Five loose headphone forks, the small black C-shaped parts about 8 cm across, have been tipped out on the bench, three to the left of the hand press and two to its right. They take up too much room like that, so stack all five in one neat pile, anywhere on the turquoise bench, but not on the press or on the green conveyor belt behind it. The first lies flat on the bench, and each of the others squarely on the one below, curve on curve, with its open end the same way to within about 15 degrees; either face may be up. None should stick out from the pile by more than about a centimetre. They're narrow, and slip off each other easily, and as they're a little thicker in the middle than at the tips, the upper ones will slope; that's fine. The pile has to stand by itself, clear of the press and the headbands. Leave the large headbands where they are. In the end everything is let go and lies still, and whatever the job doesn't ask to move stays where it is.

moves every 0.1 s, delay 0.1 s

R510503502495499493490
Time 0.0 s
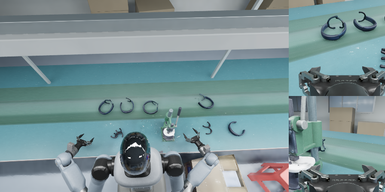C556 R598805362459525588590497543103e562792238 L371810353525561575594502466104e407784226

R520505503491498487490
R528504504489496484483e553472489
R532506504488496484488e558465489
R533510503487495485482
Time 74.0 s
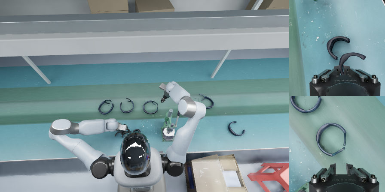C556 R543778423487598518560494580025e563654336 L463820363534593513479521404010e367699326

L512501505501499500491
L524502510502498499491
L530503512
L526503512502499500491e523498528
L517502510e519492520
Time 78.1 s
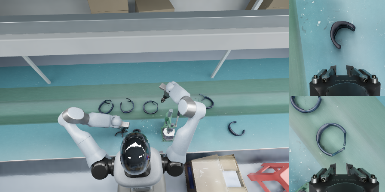C556 R543778423487598518560494580025e563654336 L454825368515598510486512402025e387680338

L480505501498499504500
L483504502499498504500
L482504499498498504500
L481504499498498504500e511492503
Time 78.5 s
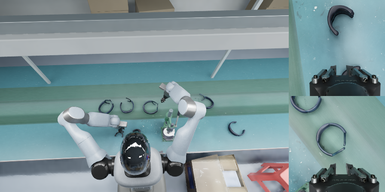C556 R543778423487598518560494580025e563654336 L445827367509599507488508401025e389678338

L484503501498499504500e515490505
L487503501498499504500
L489503502499499504500
L491502501499499503500
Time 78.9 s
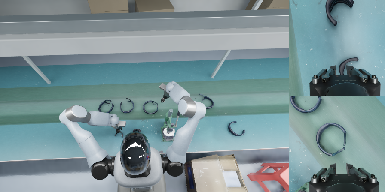C556 R543778423487598518560494580025e563654336 L440828367504600505489505401025e393676339

L495501500
L495502500499499502500e514494505
L495502500498499503500e518492507
L494501502499499503500
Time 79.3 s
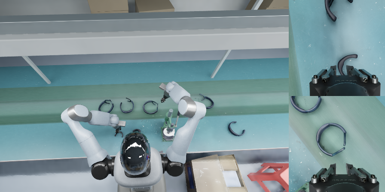C556 R543778423487598518560494580025e563654336 L438829366501600503490503401025e396675340

L493501502499499503500
L494501500499499503500
L497501501e510496504
Le508496503
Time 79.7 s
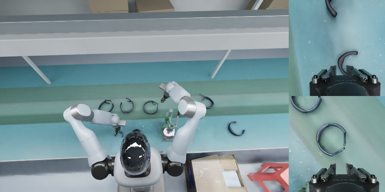C556 R543778423487598518560494580025e563654336 L436829367498600502491501400025e399674341

L499500502
L500499502
L500499502
hold
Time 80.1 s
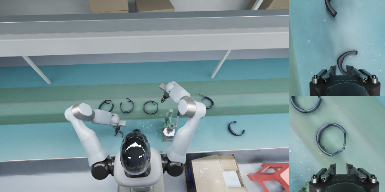C556 R543778423487598518560494580025e563654336 L436829367497600502491501400025e400673342

hold
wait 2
L501506501500502500500
L501510501500504500500
L500512500499504501500
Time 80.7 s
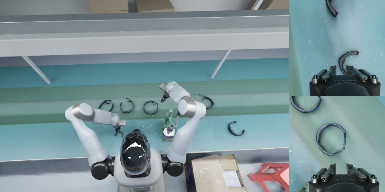C556 R543778423487598518560494580025e563654336 L436830367497600502489502401025e401674342

L499510500
L500508500
L500507500
L500506500
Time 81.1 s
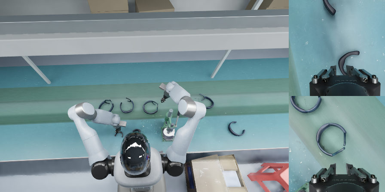C556 R543778423487598518560494580025e563654336 L436834367496600501487501401025e402676345

L500506500
L500506500
L500505500
L500503500500500500474
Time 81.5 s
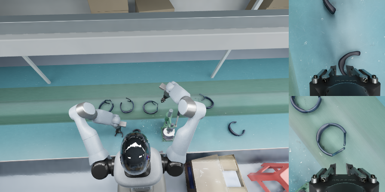C556 R543778423487598518560494580025e563654336 L436836367497600501487501401025e403678346

L501501500500500500474
L501501500500500500483e504498501
L501501500500500500485
L499501500500500500485
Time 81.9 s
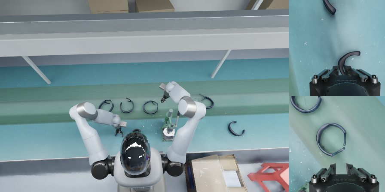C556 R543778423487598518560494580025e563654336 L436836367497600501487501401015e403678346

L499500500500500500485
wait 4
L500491499501501500490
L501482500501502499490
L514475501503507497490
